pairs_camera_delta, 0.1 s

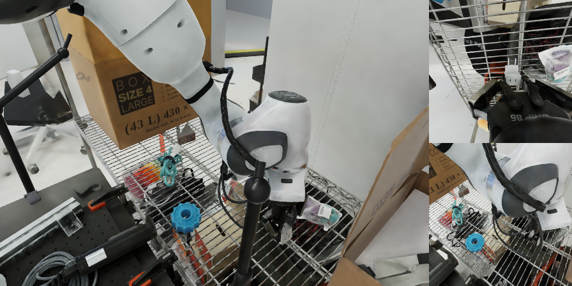R 164 214 647, 9 86 51, 82 -35 45, 39. Camera 626, 0 -80 -61

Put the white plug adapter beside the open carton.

position x=-47 y=+32 z=-51 rotation rx=-0.3 ry=-10.9 rz=-7.2 grip=-39
